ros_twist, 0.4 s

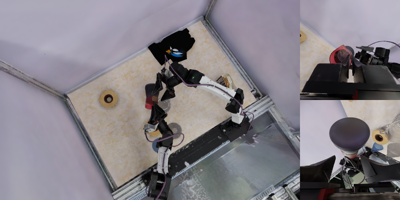R 386 70 275, 13 86 -50, -47 -39 -79, 90. L 352 118 282, 97 6 23, -15 -59 79, 6. Camera 188 241 1441, 17 -10 -98, -52 -85 0

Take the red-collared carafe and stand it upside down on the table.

right_twist: {linear: {x: 0.008, y: 0.035, z: -0.027}, angular: {x: -0.03, y: 0.00, z: 0.00}}
right_gripper: {position: 0.091}
left_twist: {linear: {x: 0.000, y: 0.000, z: 0.000}, angular: {x: 0.00, y: 0.00, z: 0.00}}
left_gripper: {position: 0.000}
